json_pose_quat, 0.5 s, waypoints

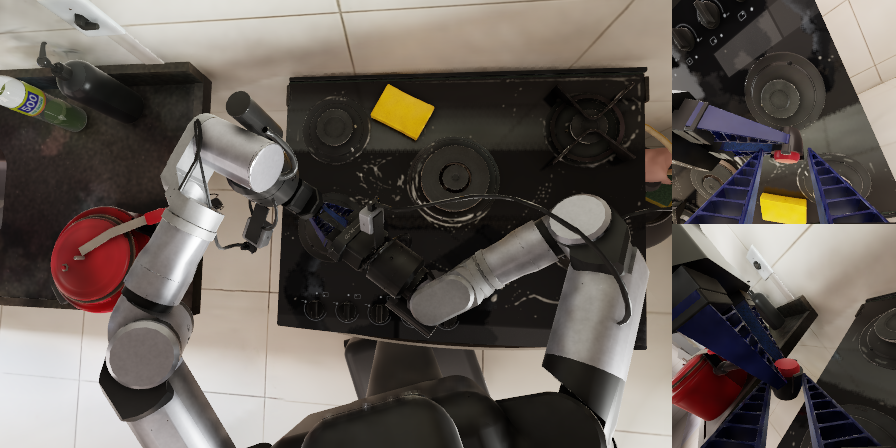R 412 24 120, 83 55 -6, 40 -68 -61, 32. L 419 29 137, -21 -7 -98, 75 63 -20, 46. Camera 280 -100 896, 11 12 -99, -31 -94 -15
{"right": {"position": [0.412, 0.024, 0.120], "rotation": [0.398, -0.729, 0.027, -0.557], "gripper": 0.032}, "left": {"position": [0.419, 0.029, 0.137], "rotation": [0.080, -0.421, -0.900, 0.075], "gripper": 0.046}}

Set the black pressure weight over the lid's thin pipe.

{"right": {"gripper": 0.000}, "left": {"position": [0.418, 0.031, 0.128], "rotation": [0.081, -0.421, -0.901, 0.071], "gripper": 0.041}}
